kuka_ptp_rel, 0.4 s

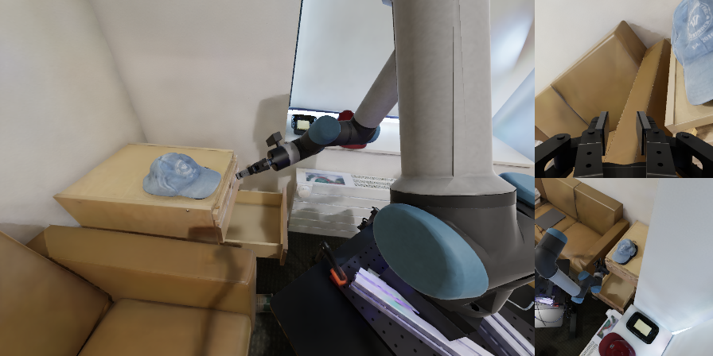R joints -201 -53 124 -111 -18 -99, 491 206 128, 11 97 -20, 72 -22 -66, 26. Camera 73 411 500, 62 -45 -64, -55 -83 5

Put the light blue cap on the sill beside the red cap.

PTP_REL {A1 2.99, A2 3.44, A3 -1.11, A4 20.90, A5 21.08, A6 -3.05}
GRIP(26.0)
